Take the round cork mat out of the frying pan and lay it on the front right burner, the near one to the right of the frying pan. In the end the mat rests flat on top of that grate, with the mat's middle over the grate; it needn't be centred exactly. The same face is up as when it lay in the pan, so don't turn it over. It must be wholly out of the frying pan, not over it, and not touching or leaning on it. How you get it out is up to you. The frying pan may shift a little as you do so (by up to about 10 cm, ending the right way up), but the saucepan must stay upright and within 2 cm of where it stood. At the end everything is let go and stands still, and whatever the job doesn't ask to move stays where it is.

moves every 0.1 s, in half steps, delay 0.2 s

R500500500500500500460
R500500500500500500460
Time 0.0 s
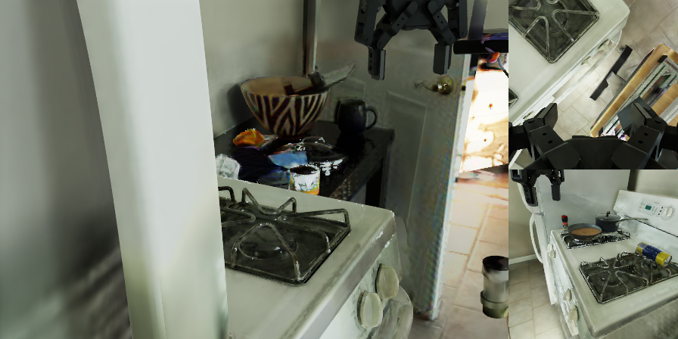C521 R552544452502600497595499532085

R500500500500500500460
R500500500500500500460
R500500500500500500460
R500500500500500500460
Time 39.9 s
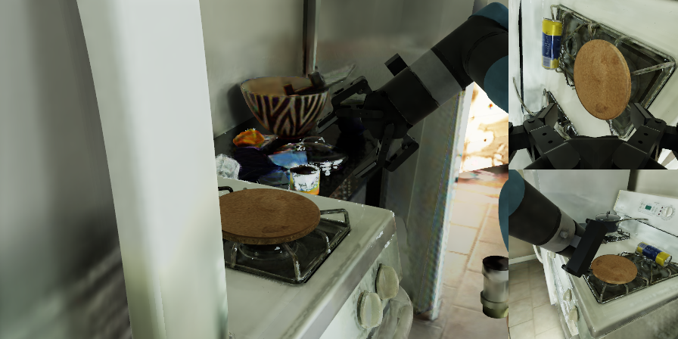C521 R533579481425566505566575495085

hold
hold
hold
hold
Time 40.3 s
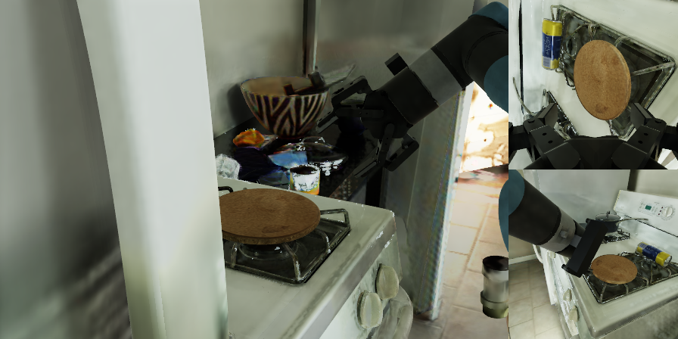C521 R534579481425566505566575496085

hold
hold
hold
hold
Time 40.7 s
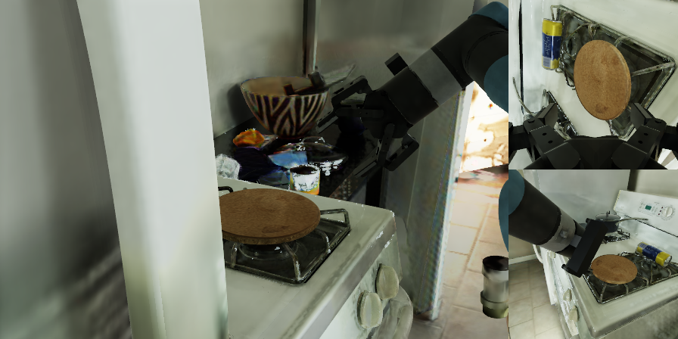C521 R534579481425566505566575496085

done
